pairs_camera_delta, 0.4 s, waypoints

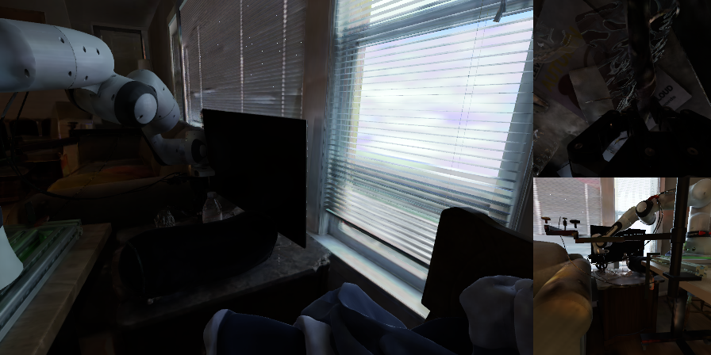R -267 160 1151, 4 99 13, 12 -13 98, 25. Camera 490, 1 -96 -26

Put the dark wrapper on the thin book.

position x=+0 y=+0 z=+0 rotation rx=+0.1 ry=+0.1 rz=+0.1 grip=+27
